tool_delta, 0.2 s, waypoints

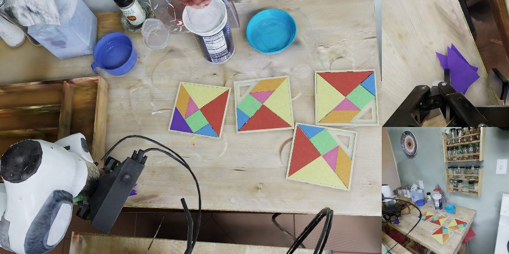R -374 835 120, 0 100 -1, -48 -1 -88, 53. Camera 856, -22 93 30, 97 23 0

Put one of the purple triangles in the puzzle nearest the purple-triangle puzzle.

R495495504502499499501
